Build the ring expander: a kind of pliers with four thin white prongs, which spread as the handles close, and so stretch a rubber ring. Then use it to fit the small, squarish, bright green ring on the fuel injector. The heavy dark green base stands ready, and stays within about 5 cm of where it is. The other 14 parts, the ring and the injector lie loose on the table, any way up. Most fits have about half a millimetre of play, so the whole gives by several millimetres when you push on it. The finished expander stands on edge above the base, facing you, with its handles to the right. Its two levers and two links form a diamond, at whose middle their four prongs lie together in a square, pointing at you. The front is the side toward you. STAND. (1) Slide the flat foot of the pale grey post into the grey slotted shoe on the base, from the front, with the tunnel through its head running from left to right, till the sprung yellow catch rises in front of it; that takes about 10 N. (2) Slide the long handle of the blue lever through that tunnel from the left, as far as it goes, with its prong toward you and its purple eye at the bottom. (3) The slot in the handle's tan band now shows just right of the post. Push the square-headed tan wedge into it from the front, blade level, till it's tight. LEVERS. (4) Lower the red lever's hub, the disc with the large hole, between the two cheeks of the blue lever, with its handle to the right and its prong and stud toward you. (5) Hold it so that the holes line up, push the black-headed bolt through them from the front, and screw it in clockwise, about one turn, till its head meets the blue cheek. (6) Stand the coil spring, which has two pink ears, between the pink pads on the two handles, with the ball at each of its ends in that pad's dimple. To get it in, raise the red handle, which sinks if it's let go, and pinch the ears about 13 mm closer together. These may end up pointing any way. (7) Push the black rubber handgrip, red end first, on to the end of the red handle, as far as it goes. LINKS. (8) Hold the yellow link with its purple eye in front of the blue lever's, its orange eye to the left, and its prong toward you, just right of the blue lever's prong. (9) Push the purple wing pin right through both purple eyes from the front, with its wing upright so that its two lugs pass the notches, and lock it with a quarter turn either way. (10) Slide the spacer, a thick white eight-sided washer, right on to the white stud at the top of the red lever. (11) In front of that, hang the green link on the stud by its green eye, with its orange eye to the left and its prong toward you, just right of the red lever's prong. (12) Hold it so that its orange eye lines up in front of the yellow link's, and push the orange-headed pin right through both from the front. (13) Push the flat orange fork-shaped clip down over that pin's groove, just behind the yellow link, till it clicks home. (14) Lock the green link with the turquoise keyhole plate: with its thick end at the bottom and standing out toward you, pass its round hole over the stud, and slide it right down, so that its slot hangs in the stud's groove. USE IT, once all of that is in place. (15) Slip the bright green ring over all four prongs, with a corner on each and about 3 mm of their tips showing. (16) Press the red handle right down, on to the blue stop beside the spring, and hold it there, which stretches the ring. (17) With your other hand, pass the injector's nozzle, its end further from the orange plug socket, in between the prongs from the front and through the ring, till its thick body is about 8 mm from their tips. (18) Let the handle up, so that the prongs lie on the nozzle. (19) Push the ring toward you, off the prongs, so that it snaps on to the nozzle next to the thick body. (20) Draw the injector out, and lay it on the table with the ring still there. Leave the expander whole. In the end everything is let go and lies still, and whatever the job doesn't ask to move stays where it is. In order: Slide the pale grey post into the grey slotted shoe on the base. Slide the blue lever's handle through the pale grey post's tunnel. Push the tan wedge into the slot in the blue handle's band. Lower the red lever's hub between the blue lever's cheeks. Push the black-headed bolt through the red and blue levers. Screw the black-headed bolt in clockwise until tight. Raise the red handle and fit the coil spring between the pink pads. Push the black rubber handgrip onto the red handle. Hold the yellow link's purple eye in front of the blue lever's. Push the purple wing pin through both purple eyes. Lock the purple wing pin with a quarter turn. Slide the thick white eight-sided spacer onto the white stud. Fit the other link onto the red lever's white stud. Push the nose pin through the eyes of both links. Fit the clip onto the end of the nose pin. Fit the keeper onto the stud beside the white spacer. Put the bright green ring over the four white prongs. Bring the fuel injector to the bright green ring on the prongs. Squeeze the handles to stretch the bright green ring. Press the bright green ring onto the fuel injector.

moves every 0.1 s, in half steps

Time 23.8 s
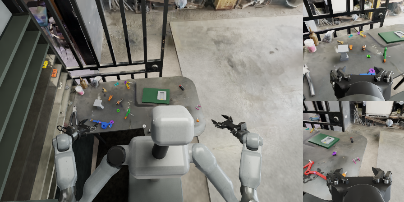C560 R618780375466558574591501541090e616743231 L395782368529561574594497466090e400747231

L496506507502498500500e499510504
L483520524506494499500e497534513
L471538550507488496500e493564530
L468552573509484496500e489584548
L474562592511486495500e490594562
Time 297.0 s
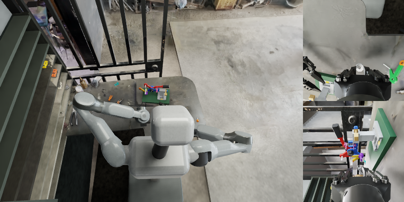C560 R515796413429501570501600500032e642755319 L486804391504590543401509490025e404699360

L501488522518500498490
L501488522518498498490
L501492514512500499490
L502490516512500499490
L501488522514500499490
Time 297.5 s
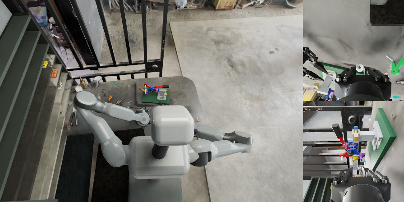C560 R515796413429501570501600500032e642755319 L486800397505583556401513490025e405698361

L499488523516500498490
L500488525518500498490e501514506
L501492514512500499490e497520507
L501496512510498498490
L503488522516500498490
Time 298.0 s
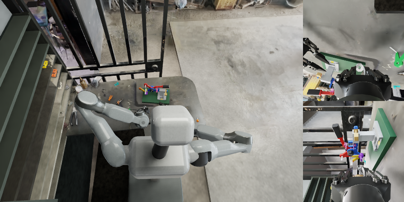C560 R515796413429501570501600500032e642755319 L486797403506574567402516491025e406700362

L499490523516500498490
L499492521516500498490e498526509
L499494515510500500490e491534506
L501498512510498498490
L504488524516498496490
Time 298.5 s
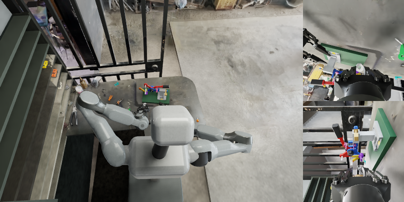C560 R515796413429501570501600500032e642755319 L487793409507563577402519493025e406704364

L501492522516500498490e498532509
L500490525516500498490e489544507
L497498515510498498490
L498494519512498499490
L500490525516498498490e493542504
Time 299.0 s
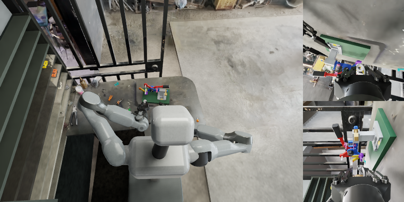C560 R515796413429501570501600500032e642755319 L487789415508551585402522496025e406709365

L500492525516498498490e484556500
L497494523514498497490
L500494518512500497490
L496494519512498499490e486544495
L499494523514498499490e482558494
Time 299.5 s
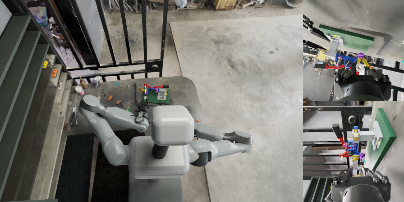C560 R515796413429501570501600500032e642755319 L487786420509539592403524499025e404720365

L498494525516498496490
L498490527516498496490
L496496519510498500490e485546489
L500496516512500499490e480560484
L496496519512498497490
